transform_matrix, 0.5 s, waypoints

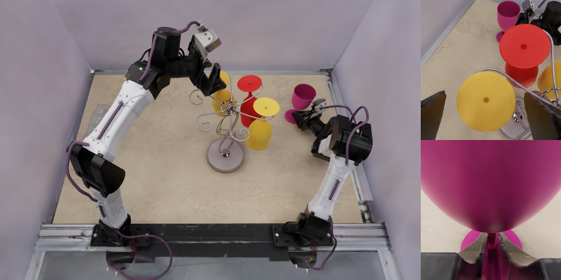R 499 -360 32, 87 50 -6, 50 -87 -1, 11. L 405 -11 367, 43 -83 -35, -89 -46 0, 89. Camera -165 5 968, 49 0 -87, 0 -100 0
right matrix: 0.054 0.496 0.867 0.499 0.024 -0.868 0.495 -0.360 0.998 -0.006 -0.058 0.032; gripper: 0.011
left matrix: 0.165 -0.888 0.430 0.405 -0.314 -0.460 -0.831 -0.011 0.935 0.003 -0.354 0.367; gripper: 0.089

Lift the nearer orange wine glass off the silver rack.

right matrix: 0.064 0.495 0.866 0.499 0.014 -0.869 0.495 -0.360 0.998 -0.019 -0.063 0.028; gripper: 0.040
left matrix: 0.178 -0.885 0.430 0.407 -0.317 -0.466 -0.826 -0.017 0.931 0.011 -0.364 0.345
